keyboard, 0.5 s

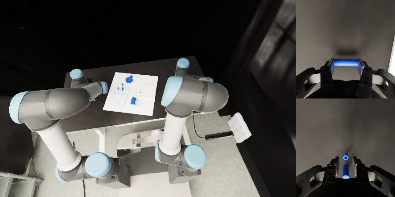R 201 1009 714, 0 100 0, 99 0 -15, 28. L -468 1037 663, 0 100 -1, 99 0 -14, 46. Camera 1076, -2 85 53, 100 2 0

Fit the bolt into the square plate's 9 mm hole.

R> x1 L> d107 r29 s10 q25 x40
